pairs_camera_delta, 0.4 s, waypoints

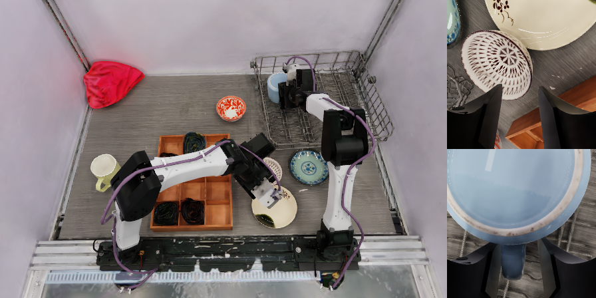R 251 -192 1164, -19 -28 94, 96 -25 12, 39. L 105 93 948, 45 44 78, -73 69 3, 40. Camera 965, -2 -49 -87

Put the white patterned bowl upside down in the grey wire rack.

R: position x=-1 y=+2 z=+0 rotation rx=-0.4 ry=-0.6 rz=+0.1 grip=+1 | L: position x=+4 y=+19 z=+39 rotation rx=-1.1 ry=-2.1 rz=+0.6 grip=+1
